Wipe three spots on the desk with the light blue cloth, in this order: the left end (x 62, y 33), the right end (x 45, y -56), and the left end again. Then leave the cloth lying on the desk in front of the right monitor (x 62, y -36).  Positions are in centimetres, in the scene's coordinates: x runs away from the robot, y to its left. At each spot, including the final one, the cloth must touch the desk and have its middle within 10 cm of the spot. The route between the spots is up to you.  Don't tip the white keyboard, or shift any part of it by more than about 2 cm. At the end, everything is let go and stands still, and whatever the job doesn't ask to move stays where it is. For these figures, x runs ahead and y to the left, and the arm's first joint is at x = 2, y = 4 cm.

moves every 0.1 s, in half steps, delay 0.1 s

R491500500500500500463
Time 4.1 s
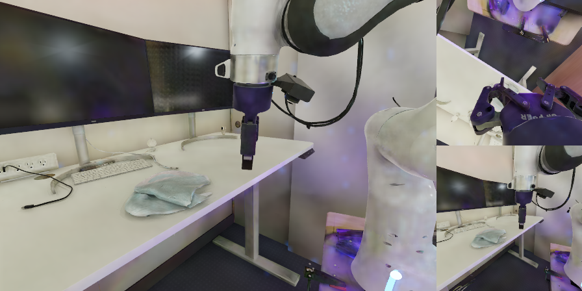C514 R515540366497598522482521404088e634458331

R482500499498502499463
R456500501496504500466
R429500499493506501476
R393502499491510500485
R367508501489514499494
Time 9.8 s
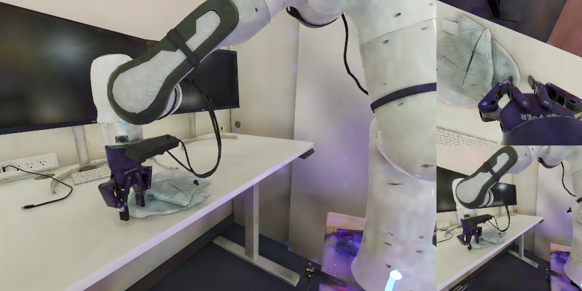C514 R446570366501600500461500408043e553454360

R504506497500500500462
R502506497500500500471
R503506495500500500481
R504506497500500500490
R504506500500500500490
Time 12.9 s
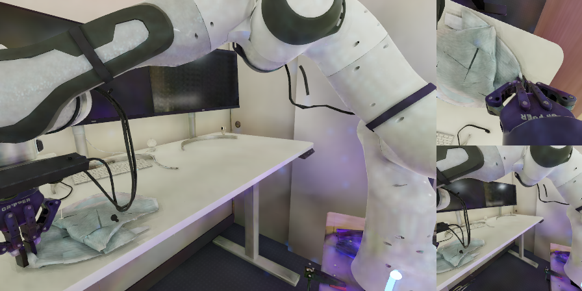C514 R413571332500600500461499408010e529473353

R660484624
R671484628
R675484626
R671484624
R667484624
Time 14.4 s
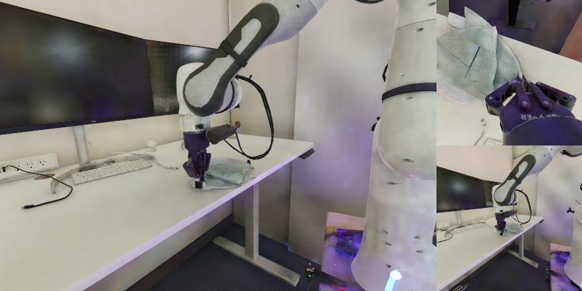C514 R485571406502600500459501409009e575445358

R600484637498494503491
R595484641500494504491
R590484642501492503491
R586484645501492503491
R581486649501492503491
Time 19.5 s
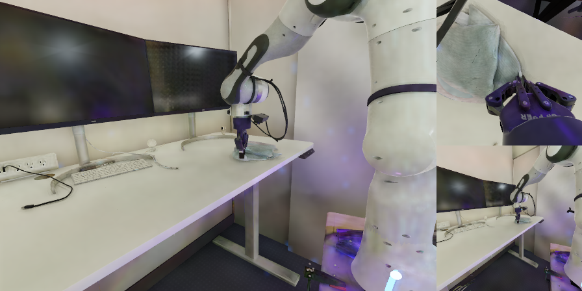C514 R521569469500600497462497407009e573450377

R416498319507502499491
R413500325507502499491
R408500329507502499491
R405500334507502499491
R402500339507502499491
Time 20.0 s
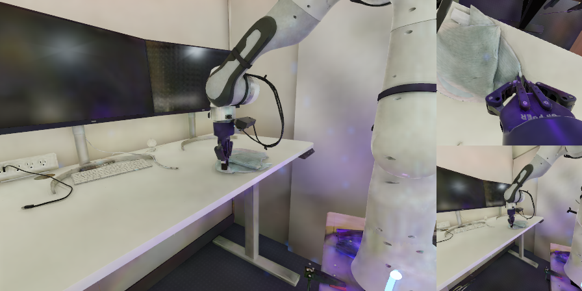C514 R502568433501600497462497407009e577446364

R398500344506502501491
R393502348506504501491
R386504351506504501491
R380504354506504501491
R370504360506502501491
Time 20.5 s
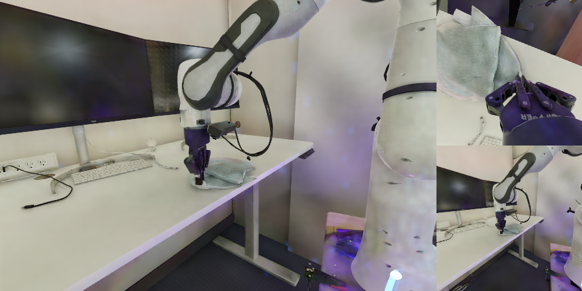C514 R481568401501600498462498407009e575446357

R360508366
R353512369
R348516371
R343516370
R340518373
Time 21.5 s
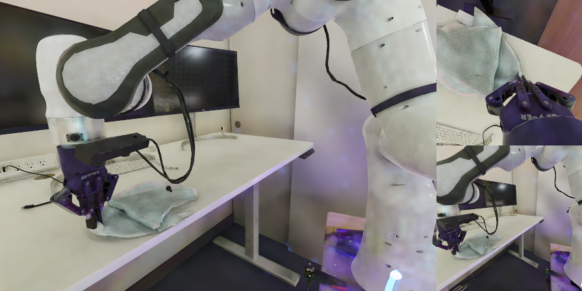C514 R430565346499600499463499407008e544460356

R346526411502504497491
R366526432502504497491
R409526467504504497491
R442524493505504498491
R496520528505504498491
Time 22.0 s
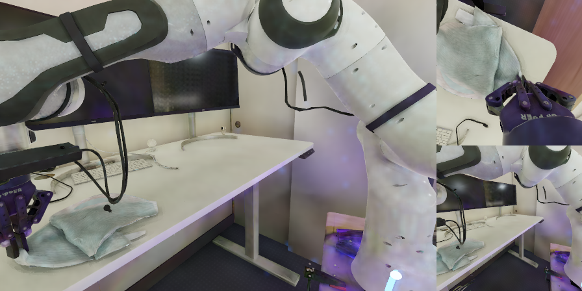C514 R409566330500600497463497407008e526476352

R537516553507504499491
R588512584508502498491
R631508610507502499491
R665504627
R689502634
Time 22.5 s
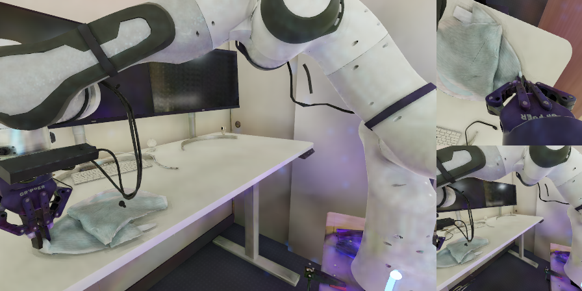C514 R415568341501600498461499408008e531472356

R698502637
R701504636
R696504638
R687504640
R676502645
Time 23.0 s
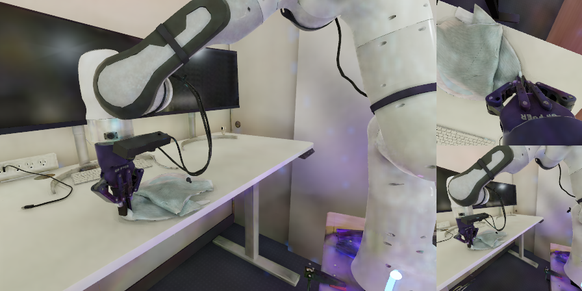C514 R445568367502600499460500408008e552454360

R664500650
R646500656502496505492
R633500660502496505491
R610500668502496505492
R594502672
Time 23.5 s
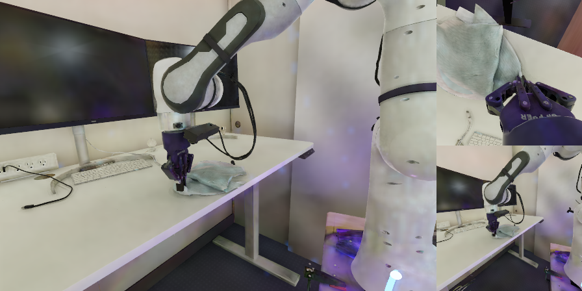C514 R472568398502600500460501408008e569447360

R569502679
R552504685
R524506693
R502510701
R480516707
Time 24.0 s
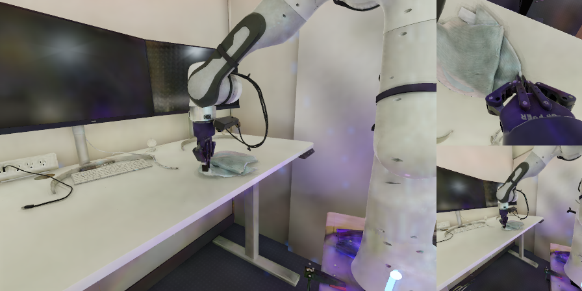C514 R487566433500600501460501408008e571448367

R467520709
R457522698
R450522686497496496492
R453522644
R458520607
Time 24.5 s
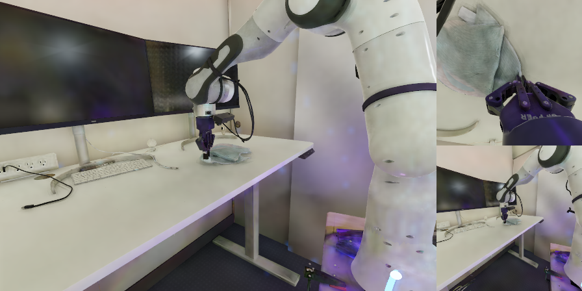C514 R484566468499600501460501408008e560457383

R468516565
R477512537
R485510522
R492508514
R495508509
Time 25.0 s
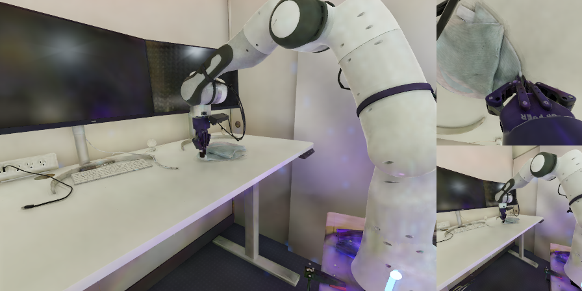C514 R480568477500600501460501408008e555464390

R498508508
R498510508
R499508506
R498504503
hold
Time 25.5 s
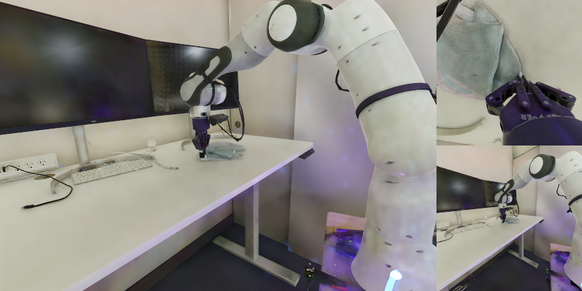C514 R480569478500600500462500408008e554465391

hold
hold
hold
hold
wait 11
R502496497499500502540
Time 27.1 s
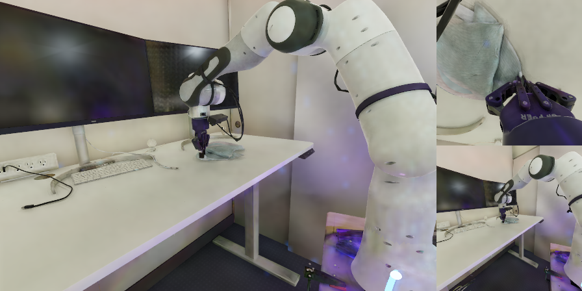C514 R480569479501600500462501408008e553466391

R502494497499500502540
R502488497500500500540
R504482497500500500540
R505456498500500500540
R506432497500500500540
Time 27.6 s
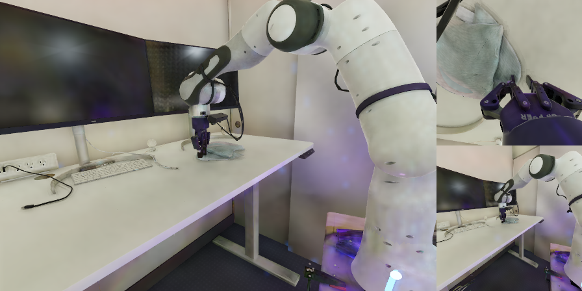C514 R480567478500600500462500408041e554465391

R515400494500500500540
R521376491500500500533
R529378489500500500525
R532390488500500500516
R528424491500498500507
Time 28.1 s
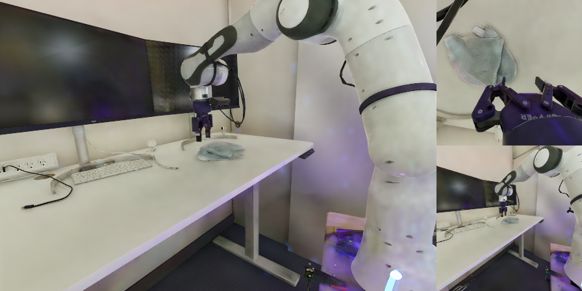C514 R483548476500600499461499408085e558460386

R524452495
R514482499
R508498502
R505506503
R503506502
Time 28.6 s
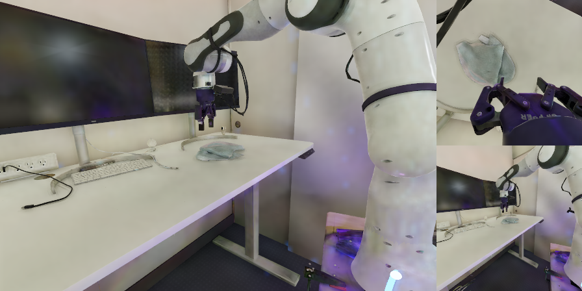C514 R486539475500600499461499408088e562456383

R503506504
R503504504
R503504504
R502504505
R500502504
R498502503
R498502503
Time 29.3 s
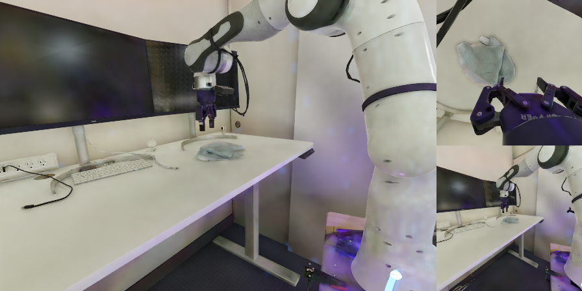C514 R487540475500600499462499408088e562456383

R498502503
R498502503
R496502503
R496502503
R496502503
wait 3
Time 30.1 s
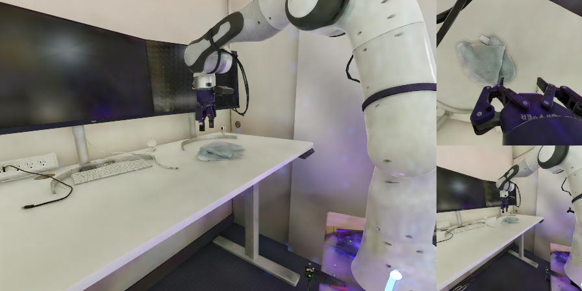C514 R487540475500600499462500407088e562456383

hold
hold
hold
hold
hold
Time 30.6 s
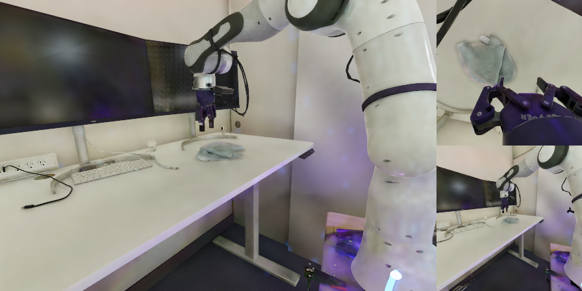C514 R486540475500600499462500407088e562456383

hold
hold
hold
hold
hold
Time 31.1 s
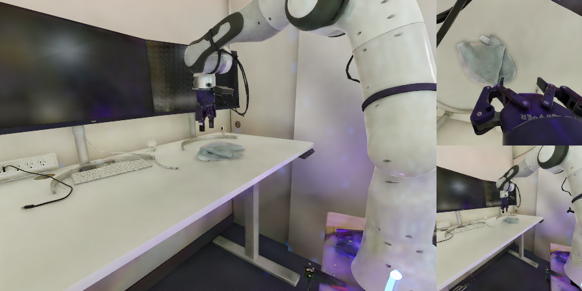C514 R486540475500600499462500407088e562456383

hold
hold
hold
hold
hold
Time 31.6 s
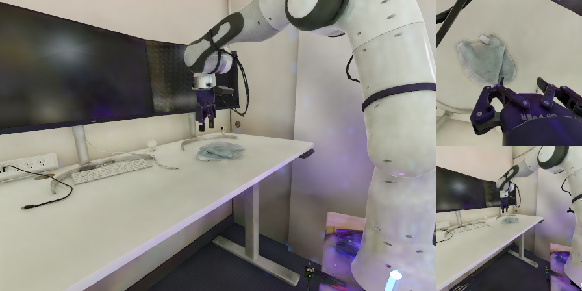C514 R486540475500600499462500407088e562456383

done
